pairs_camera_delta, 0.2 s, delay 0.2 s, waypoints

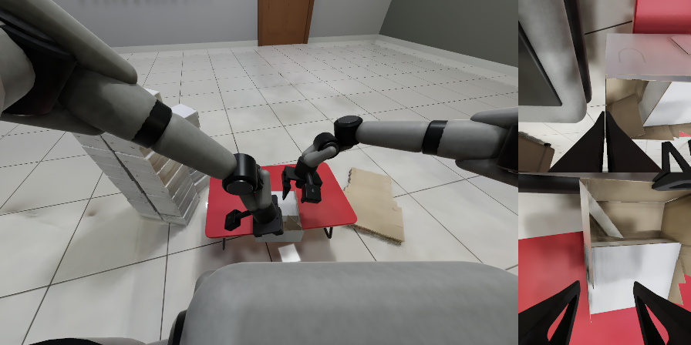R 108 79 568, -21 82 52, -98 -17 -13, 59. L 46 159 500, 35 67 66, -1 -70 71, 1. Base. Camera 542, 0 -70 -71

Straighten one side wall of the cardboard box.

R: position x=-1 y=+8 z=+7 rotation rx=-0.7 ry=-0.2 rz=+0.7 grip=+1 | L: position x=+0 y=+1 z=-2 rotation rx=-0.2 ry=+0.3 rz=+0.1 grip=-1 | base forward=+0 left=+0 turn_left=+0.0
